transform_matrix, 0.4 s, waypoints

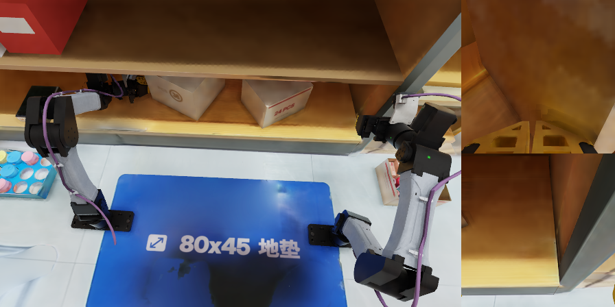R 272 -442 312, 85 1 -53, 2 -100 2, 93. L 477 300 173, 47 -86 -19, -87 -48 3, 0. Camera -195 -33 914, 47 2 -88, 7 -100 2
right matrix: 0.529 0.017 0.848 0.272 0.022 -1.000 0.006 -0.442 0.848 0.016 -0.529 0.312; gripper: 0.093
left matrix: 0.115 -0.875 0.470 0.477 -0.156 -0.483 -0.861 0.300 0.981 0.026 -0.192 0.173; gripper: 0.000

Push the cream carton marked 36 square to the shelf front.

right matrix: 0.528 0.017 0.849 0.272 0.022 -1.000 0.006 -0.442 0.849 0.016 -0.529 0.312
left matrix: 0.109 -0.864 0.491 0.440 -0.153 -0.503 -0.851 0.271 0.982 0.017 -0.187 0.180
